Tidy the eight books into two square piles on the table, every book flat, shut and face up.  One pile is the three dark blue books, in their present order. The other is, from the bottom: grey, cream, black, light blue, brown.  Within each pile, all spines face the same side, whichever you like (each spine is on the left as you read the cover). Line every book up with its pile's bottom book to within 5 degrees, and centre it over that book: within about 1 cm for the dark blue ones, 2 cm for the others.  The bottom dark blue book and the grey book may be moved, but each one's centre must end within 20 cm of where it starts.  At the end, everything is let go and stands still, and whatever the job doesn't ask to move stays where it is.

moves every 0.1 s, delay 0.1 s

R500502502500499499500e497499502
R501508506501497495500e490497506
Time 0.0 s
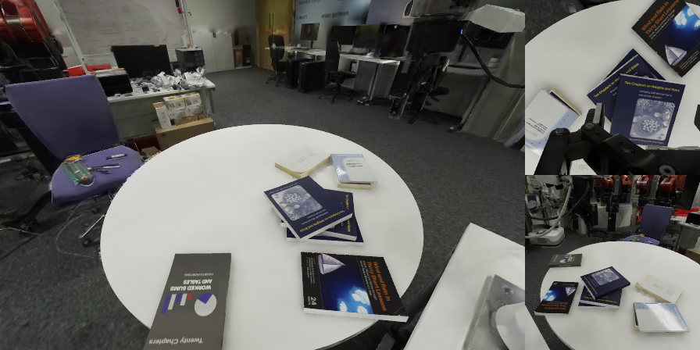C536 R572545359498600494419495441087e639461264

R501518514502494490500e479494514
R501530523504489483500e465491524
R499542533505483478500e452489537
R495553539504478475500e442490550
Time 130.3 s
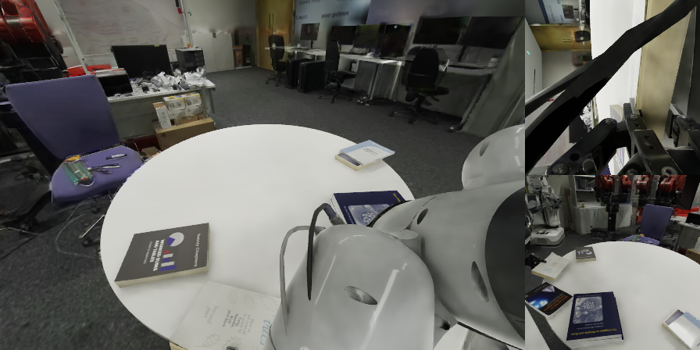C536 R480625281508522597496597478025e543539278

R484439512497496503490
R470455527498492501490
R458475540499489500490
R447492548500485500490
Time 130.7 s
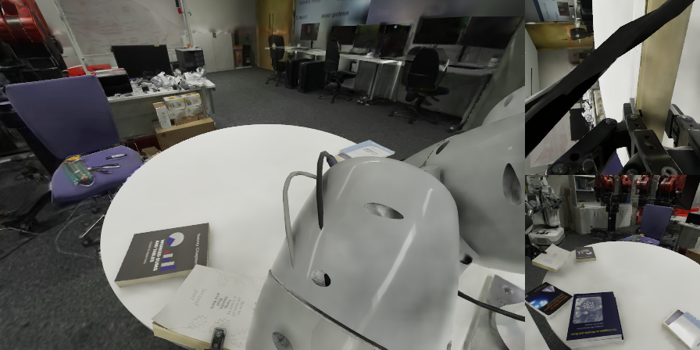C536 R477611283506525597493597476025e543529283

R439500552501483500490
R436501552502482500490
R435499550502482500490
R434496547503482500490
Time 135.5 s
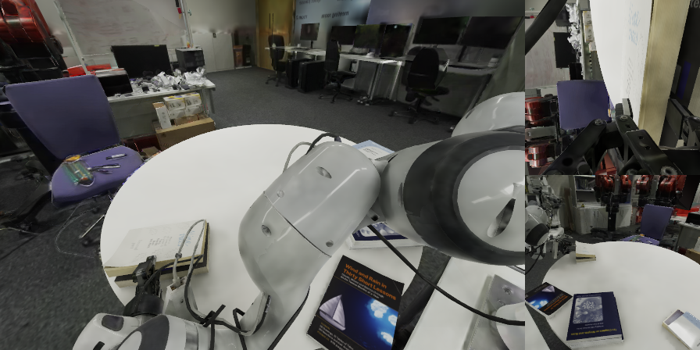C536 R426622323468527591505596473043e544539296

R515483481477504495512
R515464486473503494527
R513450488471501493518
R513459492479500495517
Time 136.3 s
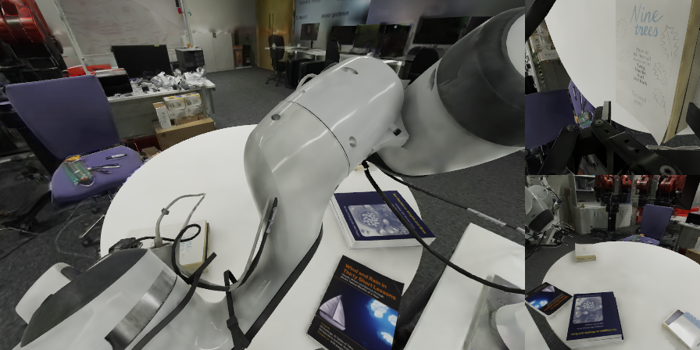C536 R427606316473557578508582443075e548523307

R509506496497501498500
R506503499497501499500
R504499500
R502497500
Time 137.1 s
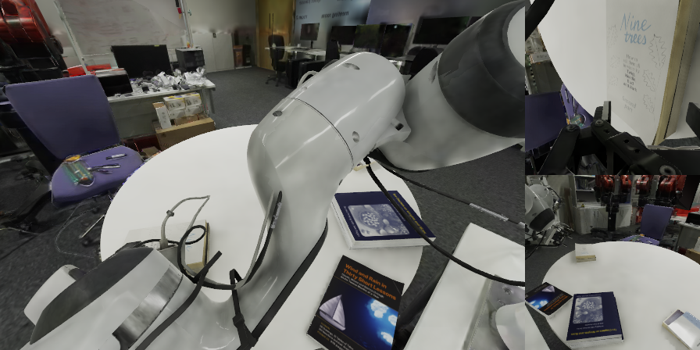C536 R430607315474560576510580441075e549522308

hold
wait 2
R527501499494504500473
R554502498488507499473
R578501498484510498460
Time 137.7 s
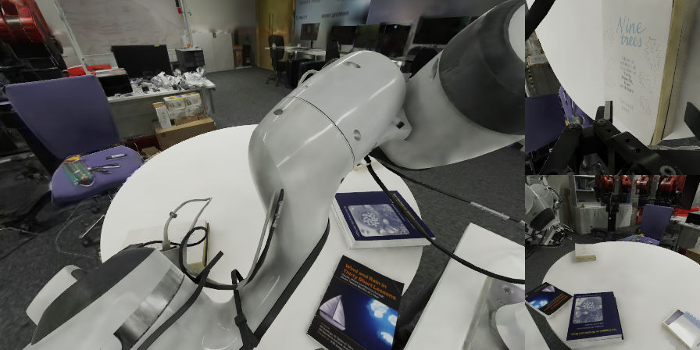C536 R433609314476562574508578437067e551520310

R591496500482511497460
R596495501483511497460
R598495499483511498460
R596499497483511498468
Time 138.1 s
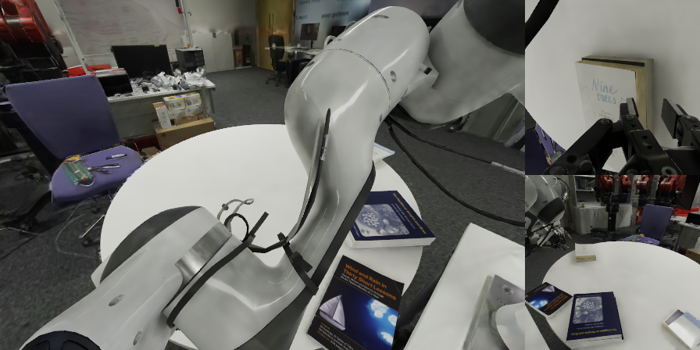C536 R453610313486576564502565424032e559511322

R595501496483511498478
R593501496483512498488
R590501496484512498500
R587501495484512497500
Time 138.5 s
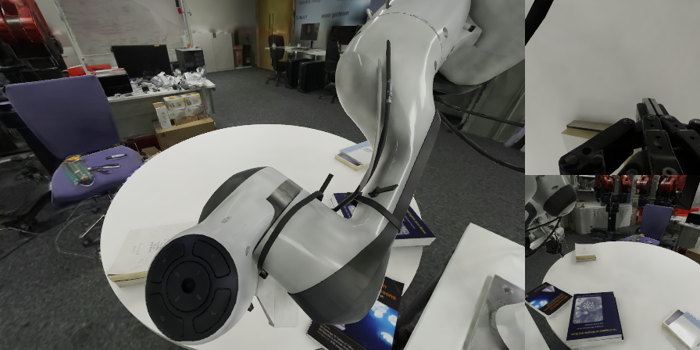C536 R486613311499588547493547412000e579501337

R585501495484513497500
R583503495484513497500
R581505495484513497500
R579506495485514497500
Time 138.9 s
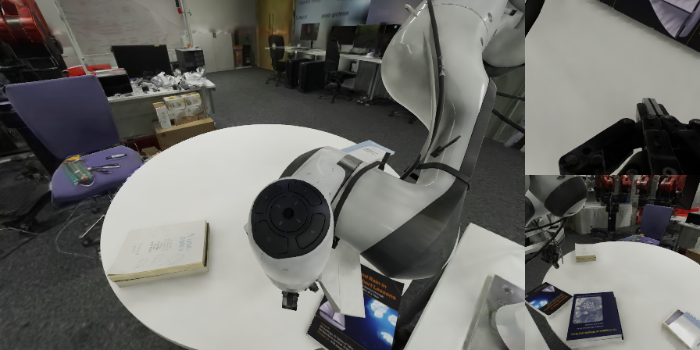C536 R512616310510594532483533407000e595497345

R577507494484514497500
R569506493485513497500
R562505493485513497500
R550504493486511498500
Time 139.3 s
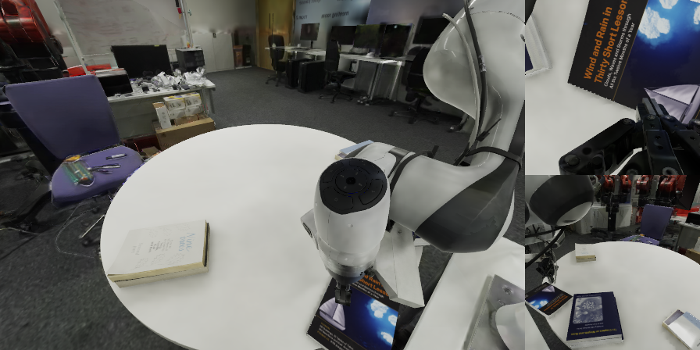C536 R543621309522597513469520407000e619497350

R541504493487510499500
R535503495488508499500
R533505496488508498500
R533506498488507498500
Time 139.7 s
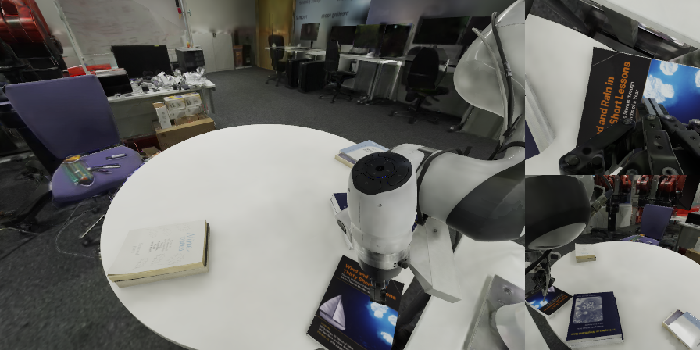C536 R562624306529596499458512410000e636499351

R533508499488507498500
R533508500488507498500
R534508501488507498500
R519505502491505500500
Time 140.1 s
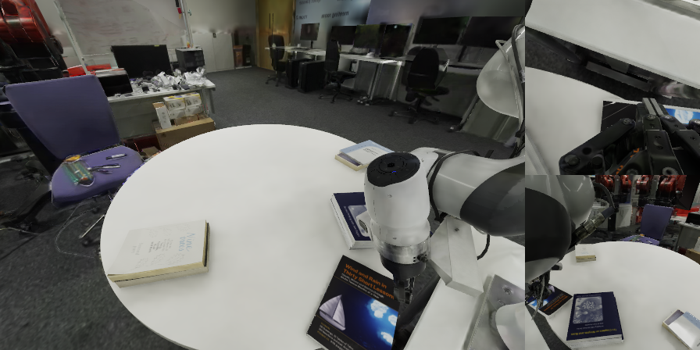C536 R577627305535593487450506414000e648500349

R504502504494502502500
R492500505497499504500
R486499507498498504500
R485499508499497504500
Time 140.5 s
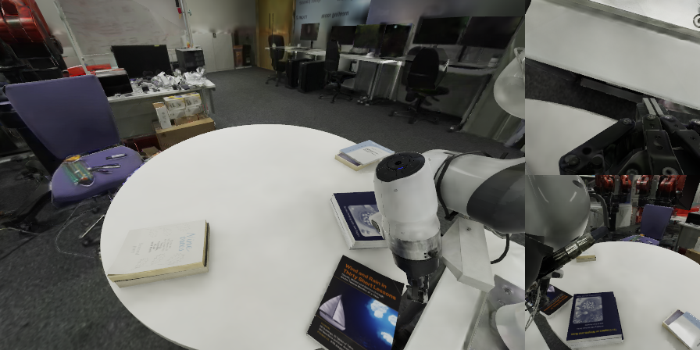C536 R584628303536591480445503416000e656502347

R484499509499497504500
R485499509500498504500
R488499508500498503500
R492500506
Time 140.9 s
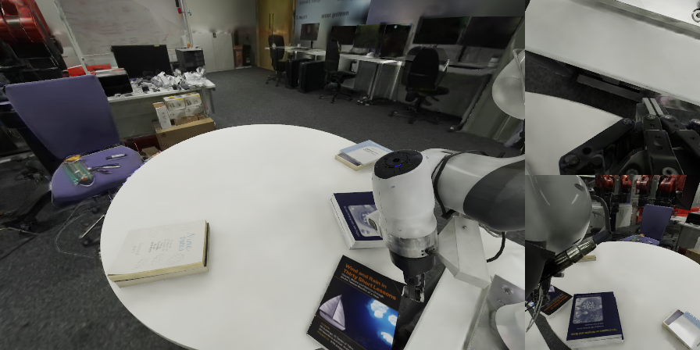C536 R581628304534592479447500415000e656502347

R496500504
R499500502
hold
R502500501
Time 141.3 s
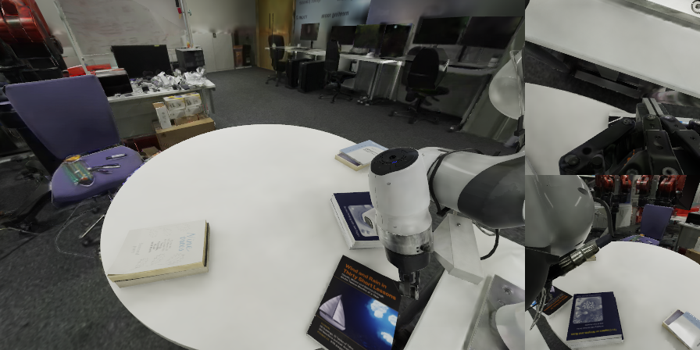C536 R579627305533592478447499415000e656503347

R502500502
R502500502
R503500501
R503501501
R503501501
R503500501
R503500500
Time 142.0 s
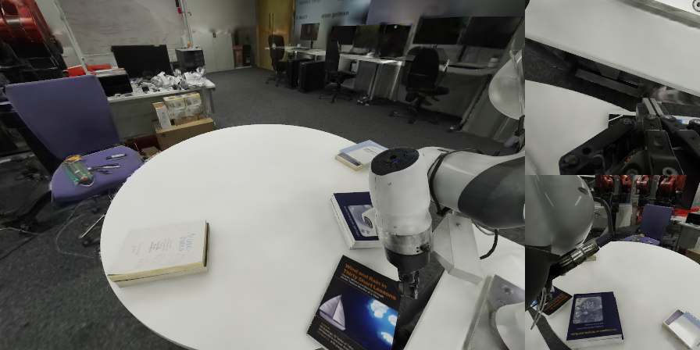C536 R579627305533592479448499415000e656503348

R503500500
R502500500
hold
hold
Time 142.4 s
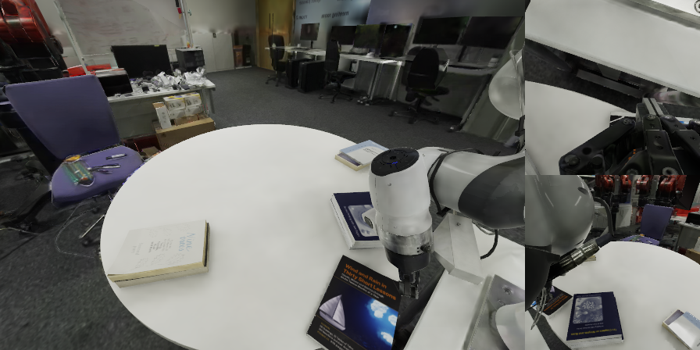C536 R579627305533592480448500414000e656503348

hold
R503506499
R505513499501501501500
R507518498
R507522495500501502500
R505523493499501503500
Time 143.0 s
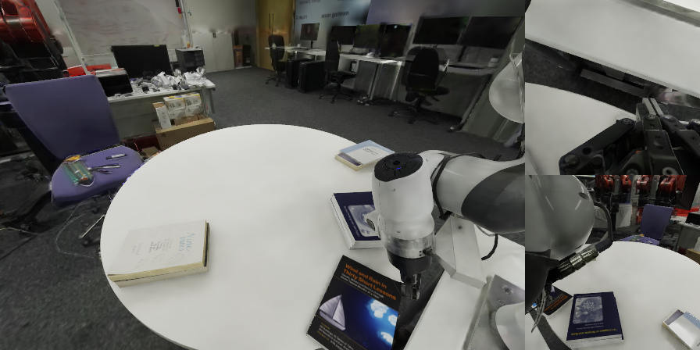C536 R581629306533592482449502414000e656504348

R502524492499501504500
R499518492499502503500
R496511493498502502500
R494506493498501502500
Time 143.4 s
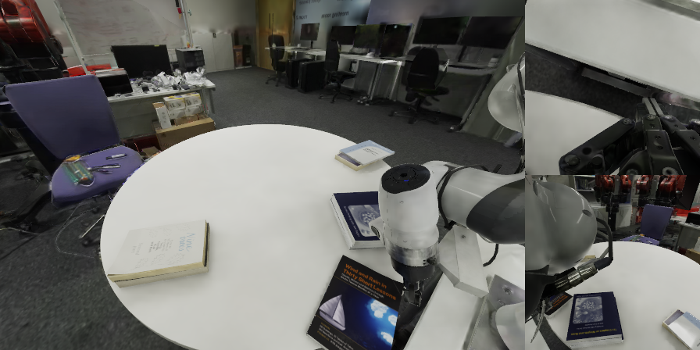C536 R585635306532593483448503414000e656506348

R493504494498501502500
R488504496498501502500
R483504499498501502500
R477504501498499502500
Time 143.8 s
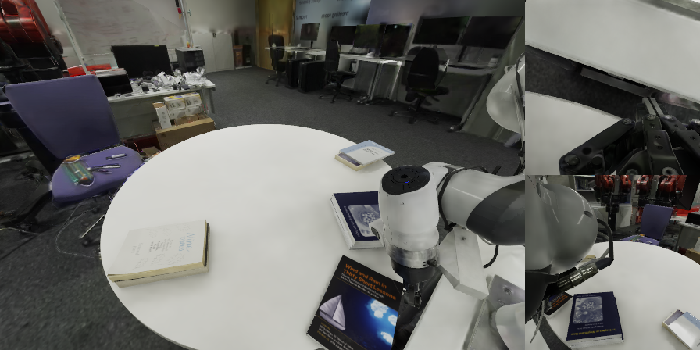C536 R584636306532593483448502414000e655506349

R472504501498498502500
R469503499498497502500
R468503498498496502500
R468502498498496501500
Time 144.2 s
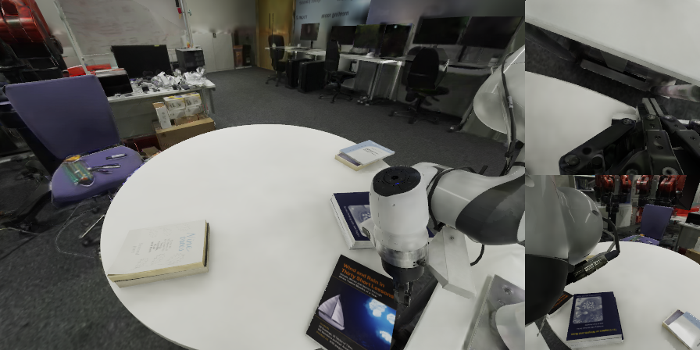C536 R578636307531594486451502413000e650507352

R467502499498497501500
R467501500497497501500
R467500500497497500500
R468500499497497500500
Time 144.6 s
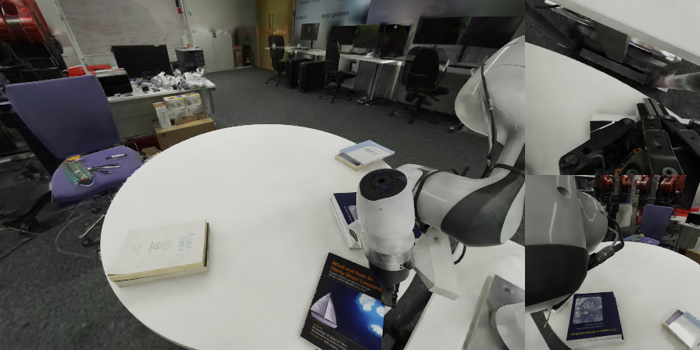C536 R570637307529595488456502410000e643509355

R468499499497496500500
R469499499497496499500
R469498499497495499500
R469498500497495499500
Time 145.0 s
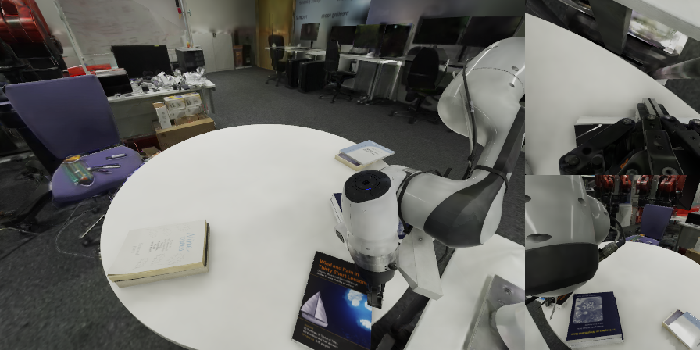C536 R563638308528595490459503409000e637511357

R468497500497494499500
R469497500496494499500
R469497500496494499500
R477498499496496499500
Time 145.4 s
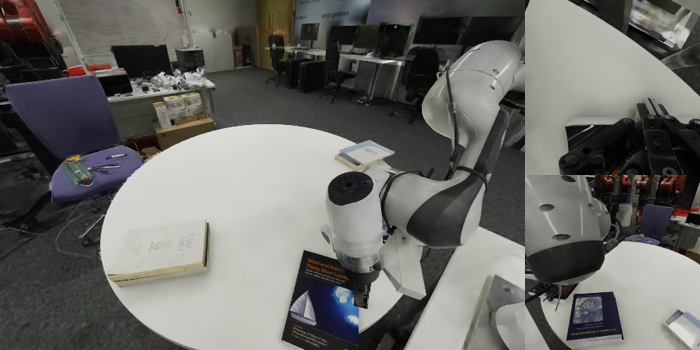C536 R556638308528596492463503407000e630513358

R485498498496497499500
R491498497496498498500
R495498498496498498500
R496498498496499498500
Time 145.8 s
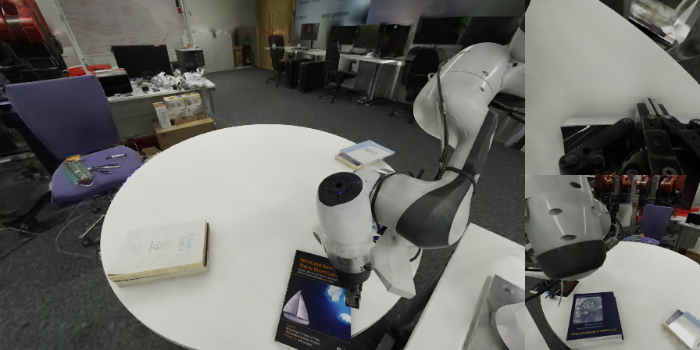C536 R551638309527596493465503406000e627515359

R496498498496499498500
R496498498496499498500
R496498498
R497499498
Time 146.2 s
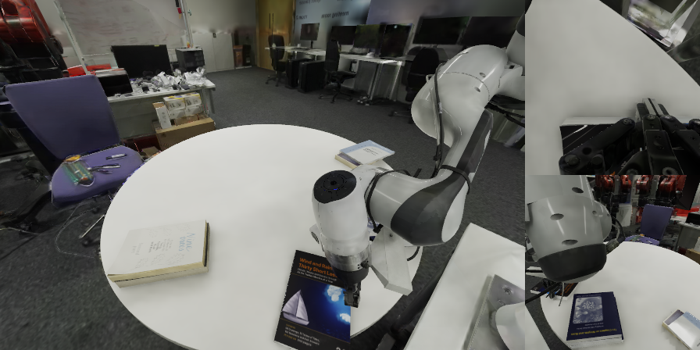C536 R551637309529595490466501406000e627516360

R499499499
hold
hold
hold
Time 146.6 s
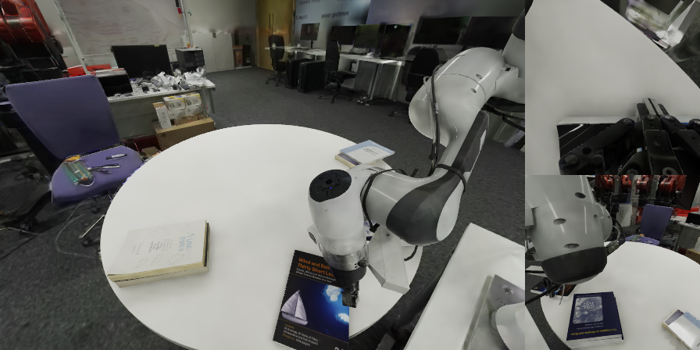C536 R550637308529595489466500406000e626517360

hold
R505497496501500502540
R508495492502500504540
R511495488503500506540
R514497486503500507540
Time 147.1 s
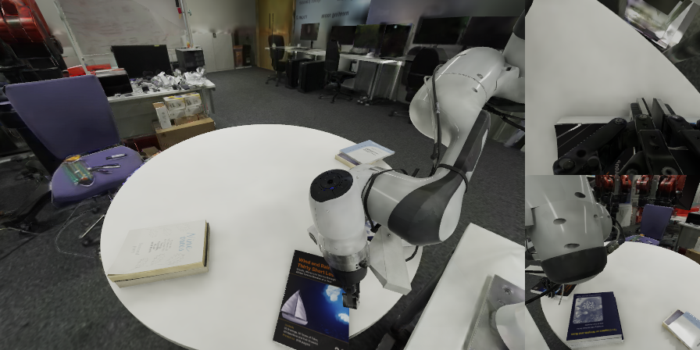C536 R550636307529595489467499406016e626517360

R509503480505501510540
R502507473505501513540
R497510466506501514540
R495513462505501514537
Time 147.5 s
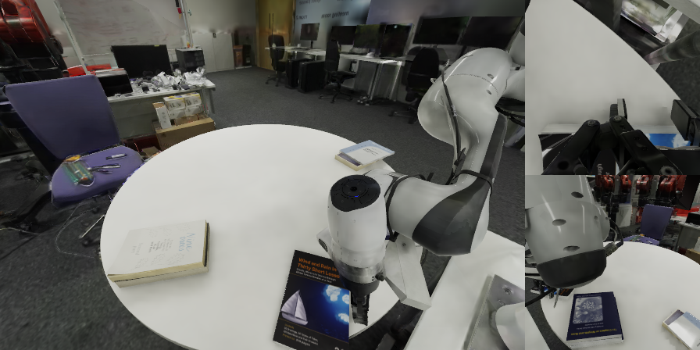C536 R551636302522597493468500405054e628517360

R493515459505501514528
R491515458504501514518
R494512468502501511508
R498508479500501507500
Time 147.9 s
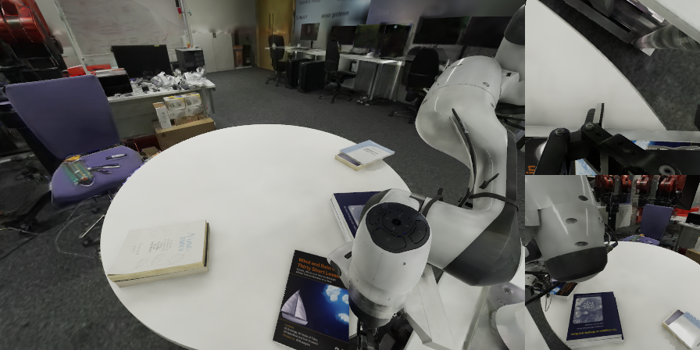C536 R548639292510599499470502405087e623518360

R495505491499502505500
R490504498499502504500
R483504499499505504500
R477504499499508504500
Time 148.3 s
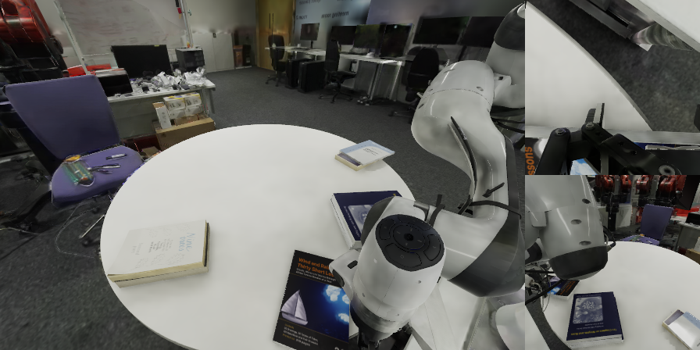C536 R547640289508600500470502405087e620519360

R473503496499512504500
R470502494499515504500
R466501495499518504500
R463501497500520503500
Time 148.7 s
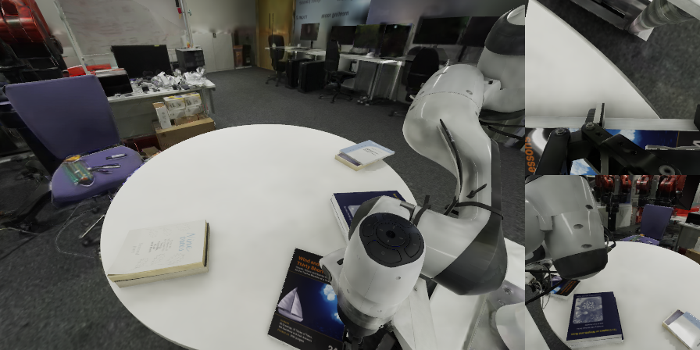C536 R540641290506600499460502408087e617522361

R460500501500522503500
R459500503500524502500
R459500507500525502500
R460500510501525501500
